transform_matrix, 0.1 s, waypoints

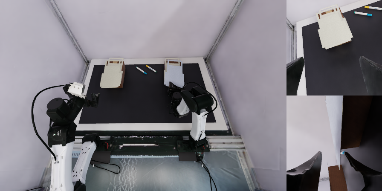R 430 -204 71, 98 -15 -16, -15 4 -99, 36. L 229 291 314, 97 -20 -16, -23 -95 -20, 93. Camera -101 -15 855, 49 3 -87, 1 -100 -3
right matrix: -0.154 -0.153 0.976 0.430 -0.988 0.036 -0.150 -0.204 -0.012 -0.988 -0.157 0.071; gripper: 0.036
left matrix: 0.115 -0.232 0.966 0.229 -0.226 -0.953 -0.202 0.291 0.967 -0.195 -0.162 0.314; gripper: 0.093

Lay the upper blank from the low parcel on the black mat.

right matrix: -0.139 -0.174 0.975 0.430 -0.990 0.021 -0.137 -0.206 0.003 -0.984 -0.176 0.061
left matrix: 0.115 -0.232 0.966 0.229 -0.226 -0.953 -0.202 0.291 0.967 -0.196 -0.162 0.315
